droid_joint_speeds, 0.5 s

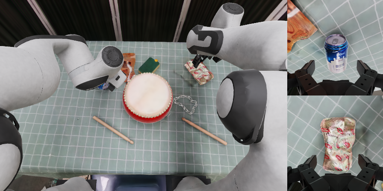R joints -6 26 -3 -113 1 139 92, 605 -343 92, -1 -1 -100, -55 83 0, 85. L joints -2 11 -13 -137 52 147 22, 510 164 103, 25 34 -91, -82 58 0, 85. Camera 123 -38 854, 36 -1 -93, 0 -100 1

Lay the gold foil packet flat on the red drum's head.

[0.02, 0.00, -0.02, 0.01, -0.01, -0.01, 0.01, 0.00, 0.00, 0.01, 0.00, 0.01, 0.00, 0.00, 0.00, 0.00]
